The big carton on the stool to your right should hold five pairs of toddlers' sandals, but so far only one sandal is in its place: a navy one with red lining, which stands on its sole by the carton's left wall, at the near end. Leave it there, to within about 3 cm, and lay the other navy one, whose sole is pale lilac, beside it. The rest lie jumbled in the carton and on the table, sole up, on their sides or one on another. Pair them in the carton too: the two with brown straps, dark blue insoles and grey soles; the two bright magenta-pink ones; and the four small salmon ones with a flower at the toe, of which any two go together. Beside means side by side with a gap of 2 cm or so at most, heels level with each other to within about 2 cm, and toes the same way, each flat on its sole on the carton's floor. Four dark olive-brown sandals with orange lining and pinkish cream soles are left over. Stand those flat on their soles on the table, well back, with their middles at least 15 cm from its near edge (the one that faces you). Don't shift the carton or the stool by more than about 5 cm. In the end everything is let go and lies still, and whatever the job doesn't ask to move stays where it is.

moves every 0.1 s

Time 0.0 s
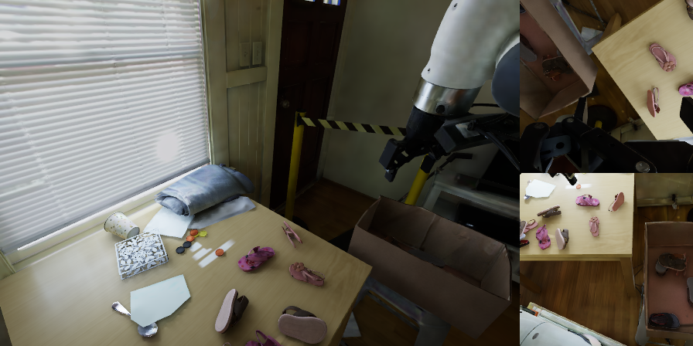C531 R584577370508598519404512475088e674489287

R495509503499499500474
R490518506497498499474
R484530510495497499476
R478539514494496498486
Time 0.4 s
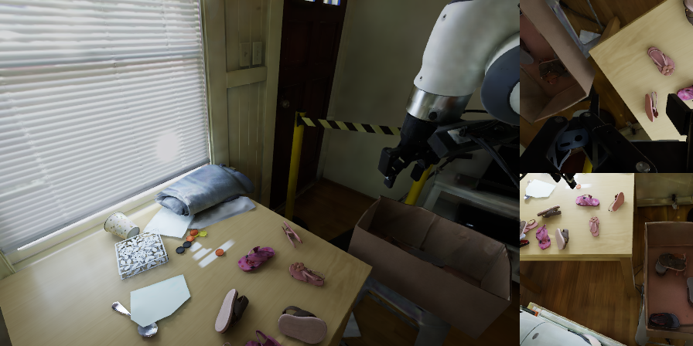C531 R582582371508598516404512474064e671489291

R476541518494495498495
R473542520494495498500
R473542521493495498500
R472542521493495498500
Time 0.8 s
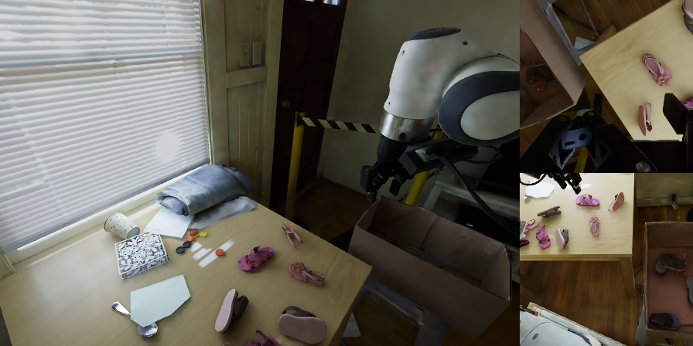C531 R576595375510599511406512469062e664488304

R477532517495496498500
R477532517495496499500
R476532518495496499500
R474536519494496499500
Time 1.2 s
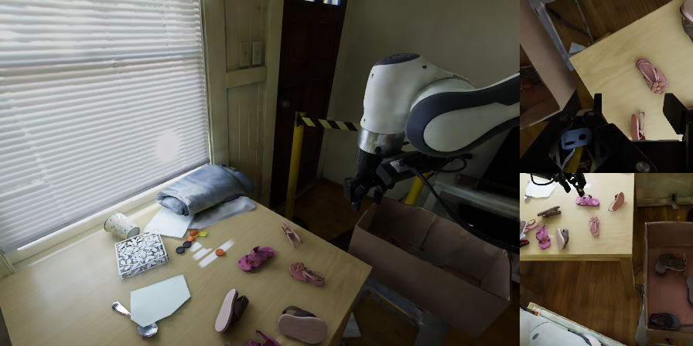C531 R570605378511599506407512465062e657491316

R478530516495496499500
R477533517494496499500
R476535518494496499500
R474538519494495499500
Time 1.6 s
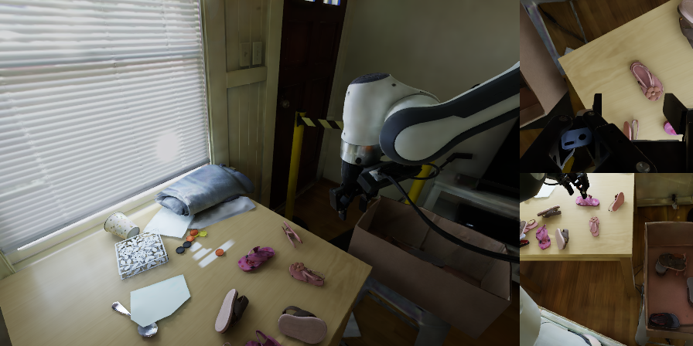C531 R565614381512599500409512461062e650495327

R479532517495496500500
R478534517495496500500
R477535518494495500500
R475539520494495499500
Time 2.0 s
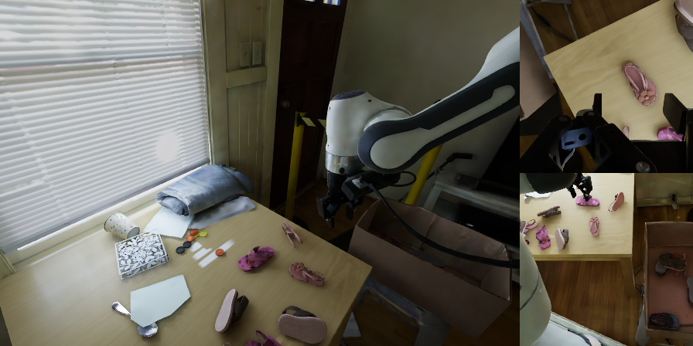C531 R559624384513599495410509458062e644502338

R479532518495495499500
R479535518495495499500
R479537517495495498500
R477539518494495498500
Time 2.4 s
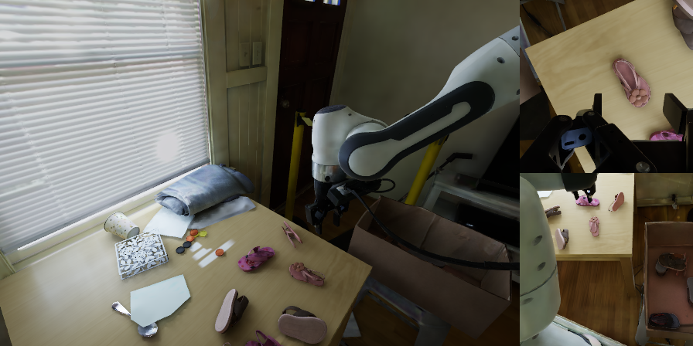C531 R553635388512599490411506454062e638511347

R482532515495495497500
R481534516494495497500
R481536517494495497500
R479539519494495497500
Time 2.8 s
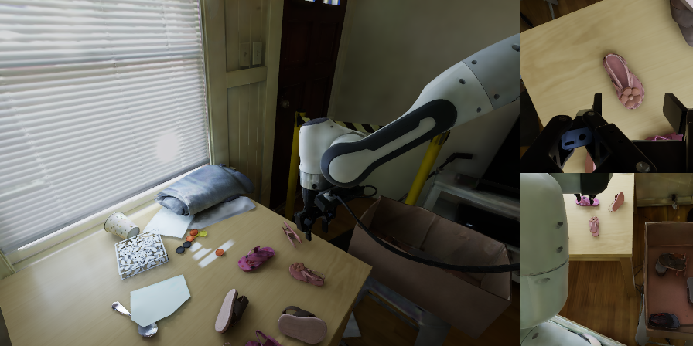C531 R547645391513598485413504451062e633521353

R483533516495495497500
R482535516495495497500
R483534516495495497500
R483532516495495497500
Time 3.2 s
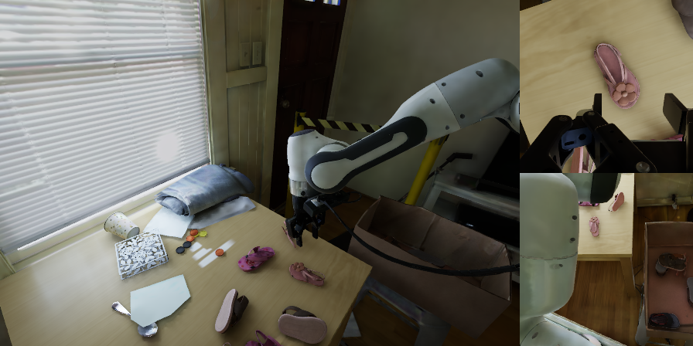C531 R542654394513597480415501448062e627533358

R486527514497496497500
R488524513497496497500
R491520512498496497500
R492517511498497497500
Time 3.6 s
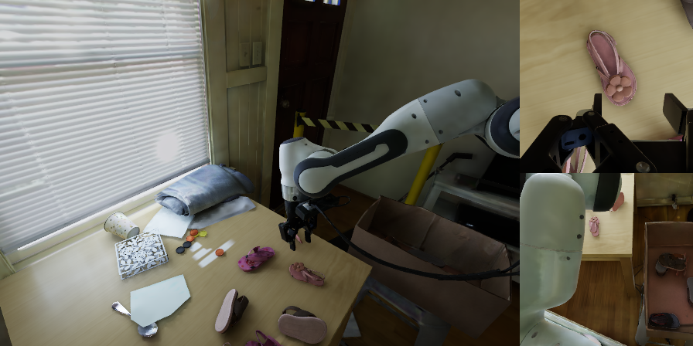C531 R538661397514596477416499446062e623543360

R494515510498497497500
R496512508499497497500
R498510508499497497500
R498509507499497497500
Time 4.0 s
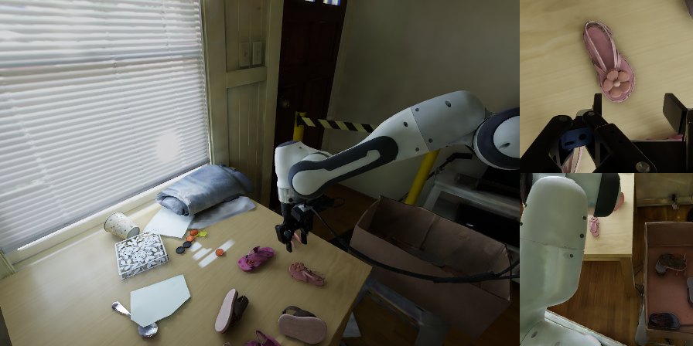C531 R536664398515596475417498445062e621549361

R499509507499497497500
R499510507499497497500
R500509506500498497500
R501507505500498497500
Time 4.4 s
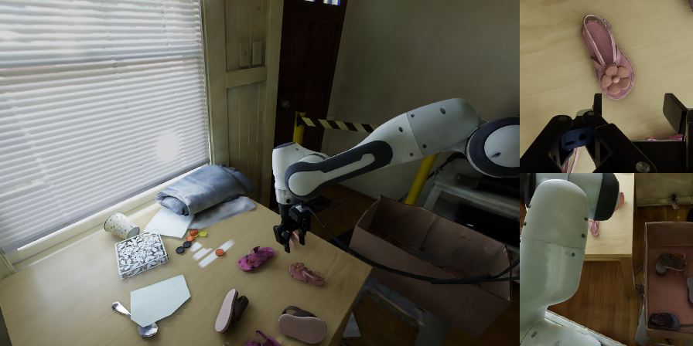C531 R535667399515595474417498444062e619553361

R503504503500498497500
R504502503500498497500
R504501503501498497500
R505500503501498497500
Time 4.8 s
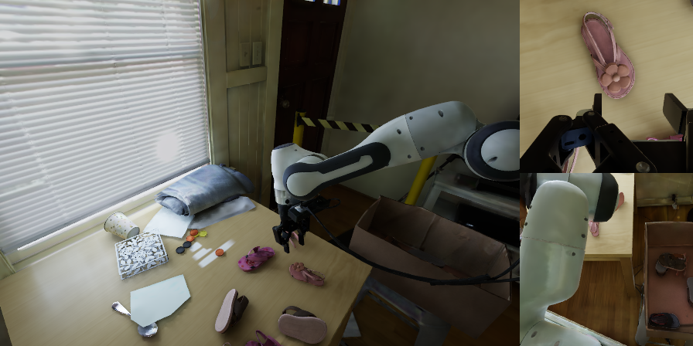C531 R535667400516595474417498444062e619554361

R504501502
R503501501
hold
hold
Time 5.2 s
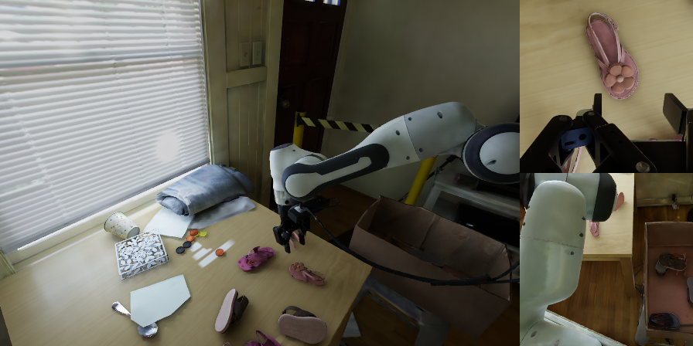C531 R535667400518595475418500442062e618555360

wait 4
R502508498
R505516496500499500500
R507525494500498501500
R508532492500497501500
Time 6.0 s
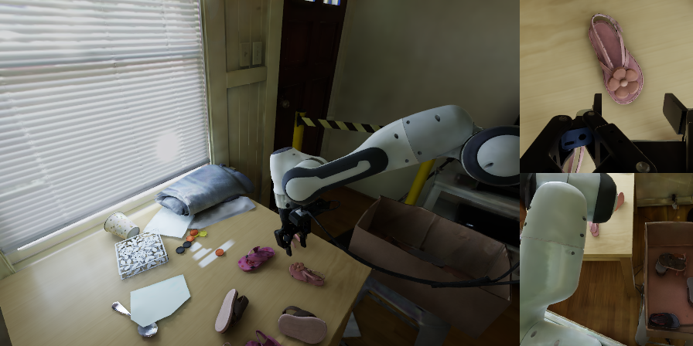C531 R537670399519595475419501442062e618556360

R506532493
R505530493
R503526495
R502523495
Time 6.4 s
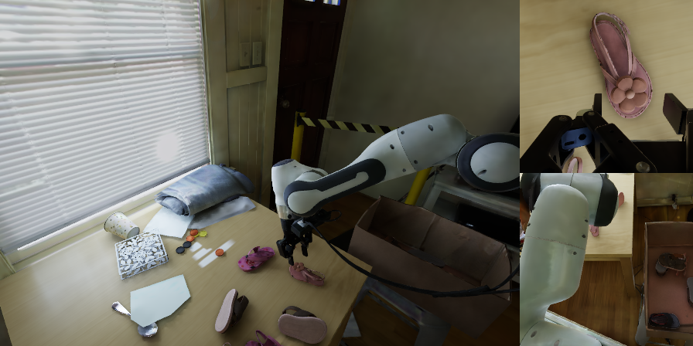C531 R539680397520595474420501440062e617560361

R501516497
R500514497
R499513497
R499512497
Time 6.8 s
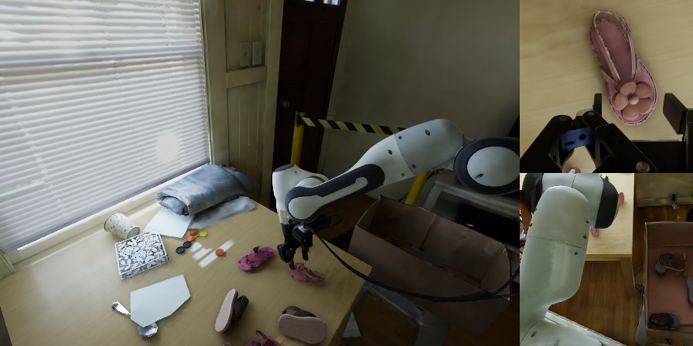C531 R540684397520594474420501440062e617562361

R499512497
R499510498
R499510498
R499510498
